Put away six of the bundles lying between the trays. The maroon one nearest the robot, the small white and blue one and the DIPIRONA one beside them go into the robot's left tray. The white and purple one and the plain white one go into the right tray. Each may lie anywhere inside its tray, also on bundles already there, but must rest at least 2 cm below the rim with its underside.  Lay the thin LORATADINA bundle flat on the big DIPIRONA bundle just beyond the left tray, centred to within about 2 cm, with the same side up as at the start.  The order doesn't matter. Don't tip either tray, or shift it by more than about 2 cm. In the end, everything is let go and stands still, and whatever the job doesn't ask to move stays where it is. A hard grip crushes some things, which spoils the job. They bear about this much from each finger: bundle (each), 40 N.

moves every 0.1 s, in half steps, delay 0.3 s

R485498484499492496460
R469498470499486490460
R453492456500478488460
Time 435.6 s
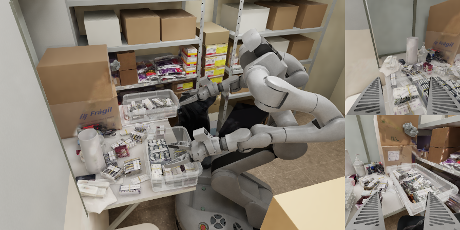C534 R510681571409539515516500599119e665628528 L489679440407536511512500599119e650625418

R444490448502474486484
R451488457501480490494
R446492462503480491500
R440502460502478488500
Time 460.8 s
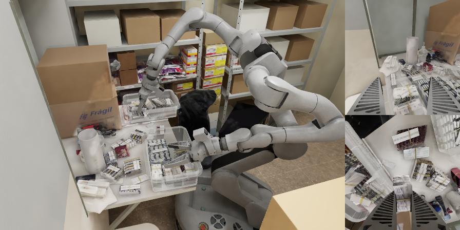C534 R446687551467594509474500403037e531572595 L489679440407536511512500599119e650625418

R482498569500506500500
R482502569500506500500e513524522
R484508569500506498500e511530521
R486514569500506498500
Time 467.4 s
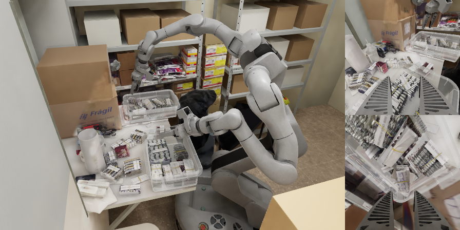C534 R432686603468594515459500409055e535583603 L488680486441557557572505569074e597657393

L487506550498526500500e416482478
L483506549496524501500e409478483
L481510561496528501500
L479504552498524502500
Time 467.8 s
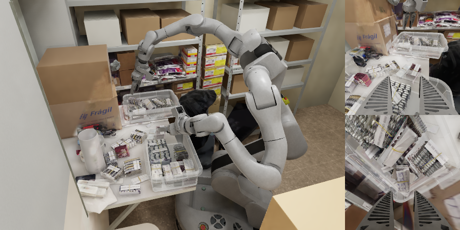C534 R432686603468594515459500409055e535583603 L486683500457557570587505550074e579655387

L477504552494524503500
L485512563490528499500
L476500546492520501500
L470500545488520502500
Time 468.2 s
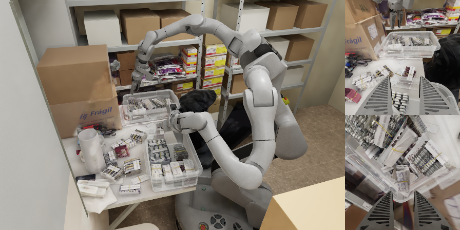C534 R432686603468594515459500409055e535583603 L484687511471559575594505533074e560651387

L478514558480526501500e367448546
L469498535486514504500
L464492530483510507500
L487518546474516502500
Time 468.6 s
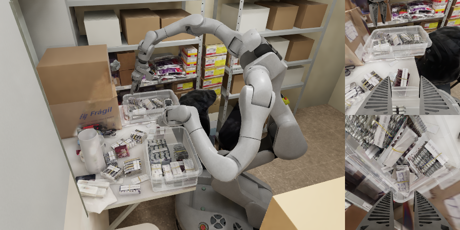C534 R432686603468594515459500409055e535583603 L484692523486567573599504515074e540646393

L475508546468514505500
L470504541465510507500
L475508534463506508500
L478508528465502509500
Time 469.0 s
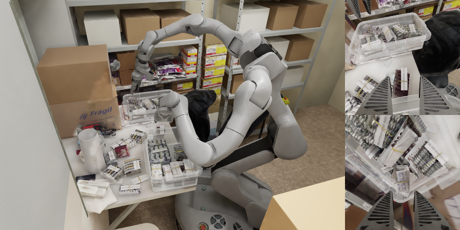C534 R432686603468594515459500409055e535583603 L482697530493578562600506503074e519637405

L471518506457496512500e421306621
L467524493451492513500e442312652
L463520485454490515500e466338655
L462512487460492516500e490376639
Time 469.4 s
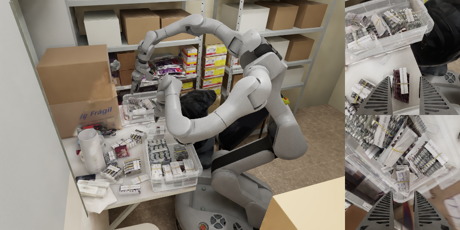C534 R432686603468594515459500409055e535583603 L483702536496590544600507496074e502618423

L467500495472494514500e504418609
L483496507485496508500
L497504505492498503500
L504512497494498499500e507476533
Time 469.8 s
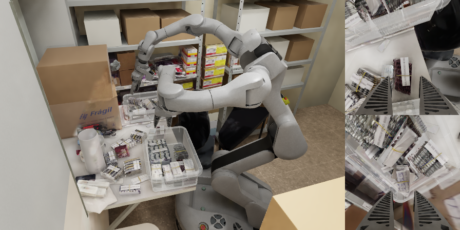C534 R432686603468594515459500409055e535583603 L480709532489598518599511498074e496596445

L504512497494498499500e509470531
L495502507496498503500
L501506504496500503500
L504512499494500501500e511478531
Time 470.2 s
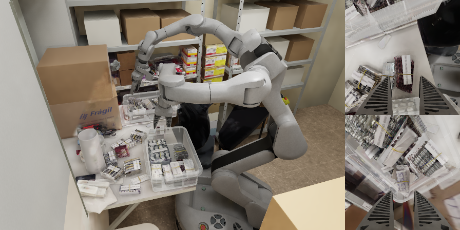C534 R432686603468594515459500409055e535583603 L479710532487599511599513499074e498590455

L506510497e512468528
L496494511
L499494508
L503500504
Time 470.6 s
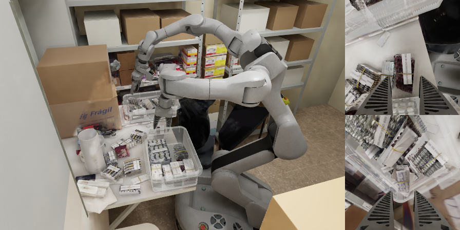C534 R432686603468594515459500409055e535583603 L479712531486599507599514499074e499587460

L504502501
L504502501
hold
hold
hold
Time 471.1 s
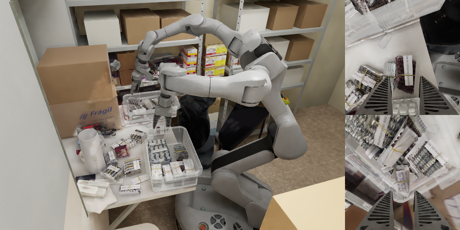C534 R432686603468594515459500409055e535583603 L479712532485599507599515499074e500585461

hold
L500508502
L502514502500498500500
L502518502
L504518501e509482517
L502518502e511474521
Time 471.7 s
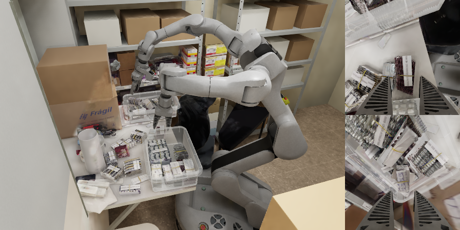C534 R432686603468594515459500409055e535583603 L479712532485599507599515499074e500585462

L492506511
L497508507
L500512502
L498512500e508486513
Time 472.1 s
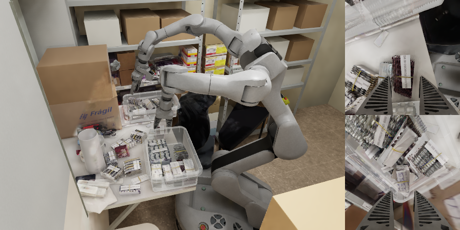C534 R432686603468594515459500409055e535583603 L480717532486599507599514500074e501584464

L498512500e508482515
L495502509
L499506504
L500506500
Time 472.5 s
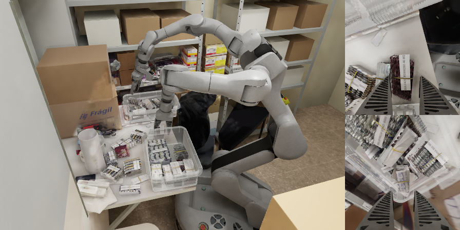C534 R432686603468594515459500409055e535583603 L480720532486599507599514500074e502583466

hold
Le503492506
Le503492506
L499496504
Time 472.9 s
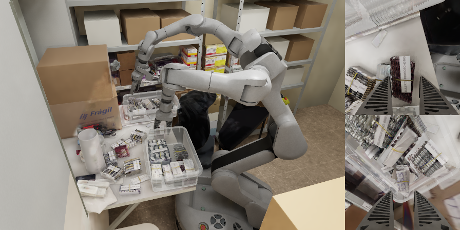C534 R432686603468594515459500409055e535583603 L479720532486599507599514500074e502582467

hold
hold
hold
hold
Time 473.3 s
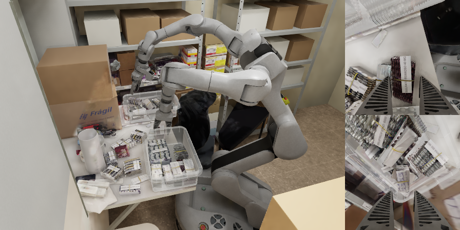C534 R432686603468594515459500409055e535583603 L479720532485599507599515500074e503582468

hold
L502502500502498498495
L500500500502500498495
L500500498500500500492
L496500499500500502492
L502500500500500500492
L504500499500500498492
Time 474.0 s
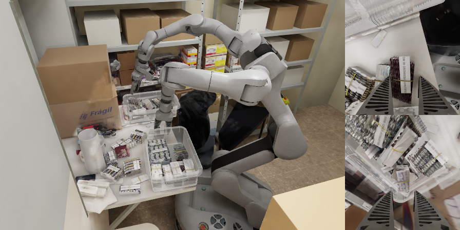C534 R432686603468594515459500409055e535583603 L479720533486599508599514501065e503582468

L502500500500500498492
L498500500500500500492
L498500500500500502492
L498500500500500502492
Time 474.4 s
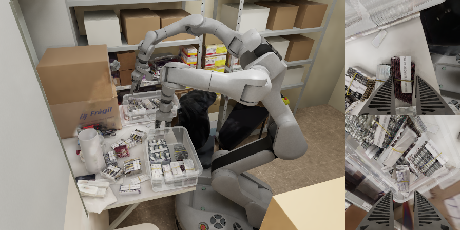C534 R432686603468594515459500409055e535583603 L480720533487599508599513501053e503582468

L504500499500500498492
L502500500500500498492
L498500500500500500495
L498500500500500502506
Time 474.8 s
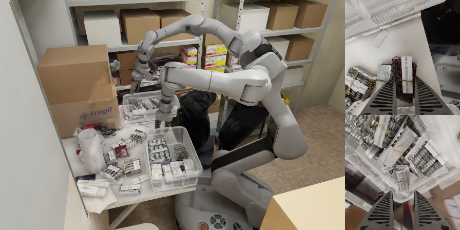C534 R432686603468594515459500409055e535583603 L479720532486599508599514500044e503582468

hold
hold
hold
hold
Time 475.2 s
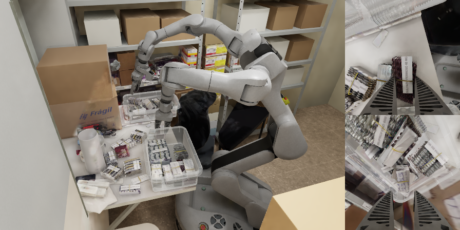C534 R432686603468594515459500409055e535583603 L479720532486599508599514500044e503581468

L506476515
L511454531
L505422534
L506400529
L505390518
L503390506e531416502
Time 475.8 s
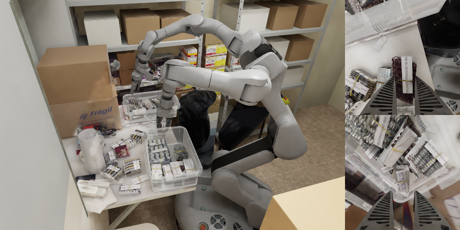C534 R432686603468594515459500409055e535583603 L482714536487599508599513501044e504578469

L507404481e528412484
L509414466
L510440448501502504500
L513462439500504502500
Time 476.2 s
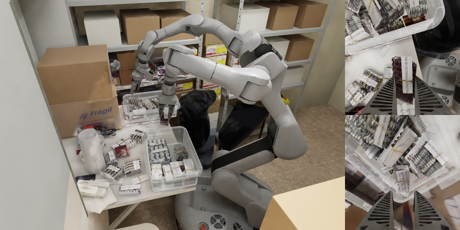C534 R432686603468594515459500409055e535583603 L486694539488599508599512501044e508565468

L517472437500504502500e510450446
L517482439500506502500e512452446
L515488435501508504500
L516494433500508502500
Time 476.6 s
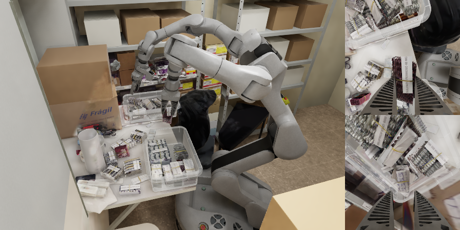C534 R432686603468594515459500409055e535583603 L491684527487599508599513498044e510553457

L504496459
L504500459502504502500
L510506444502506502500e504486447
L516508431500508502500e507488438
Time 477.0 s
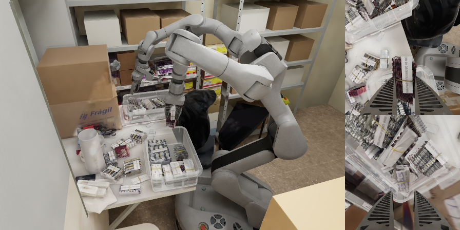C534 R432686603468594515459500409055e535583603 L495682515488599508599513493044e510548446

L507498463
L507508463500504502500
L508518446500506502500
L515524435500508502500
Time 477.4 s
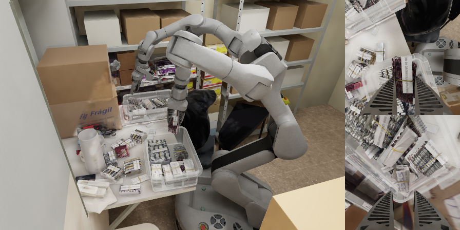C534 R432686603468594515459500409055e535583603 L499684505488599509599513489044e511547437

L514536443502508500500
L509548452502508500500
L511546462502506500500
L510544474502506500500
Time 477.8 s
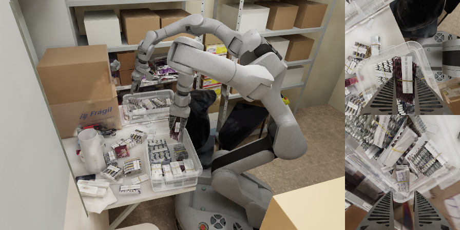C534 R432686603468594515459500409055e535583603 L501688494487599509598514484044e510549428

L504544483
L502540486500504500500
L501532490
L503524491
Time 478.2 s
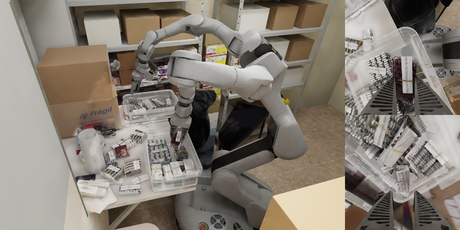C534 R432686603468594515459500409055e535583603 L503697487488599510597514479044e508555421

L499520496500502500500
L498516498
L498514498
L496512499
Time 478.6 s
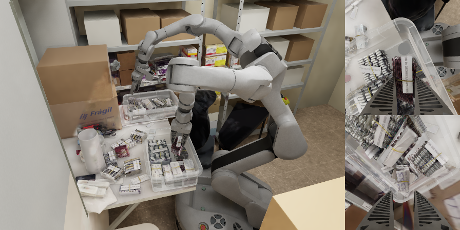C534 R432686603468594515459500409055e535583603 L503703484488599510596514477044e506560420

L494512501
L494512501
L494512499
L494510501
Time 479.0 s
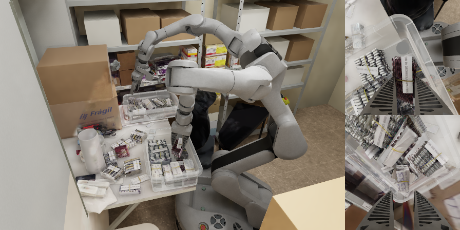C534 R432686603468594515459500409055e535583603 L504706484489599510596513477044e505561420

L492504501
L492502501
L494502501
L494500501
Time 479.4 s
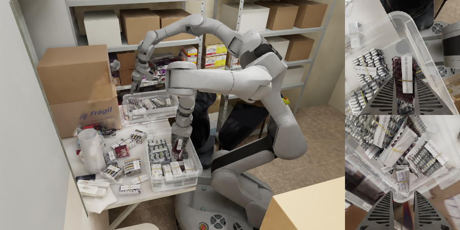C534 R432686603468594515459500409055e535583603 L504707484489599510596513477044e504563421

L494500501
L494500501
L496500501
hold
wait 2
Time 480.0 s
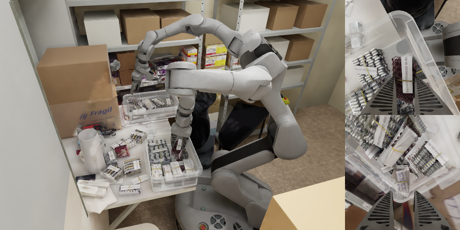C534 R432686603468594515459500409055e535583603 L503708484489599510596514477044e504563421

L498500500500502500519
L498500500500502500519
L502500500500500500512
hold
L506500499
L504500499
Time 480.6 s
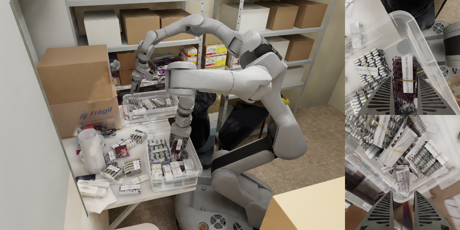C534 R432686603468594515459500409055e535583603 L502707484488599511596514477061e504563421

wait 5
L505476505503500495500
L508450513505498493500
L484430541507496493500
L472426557509494491500
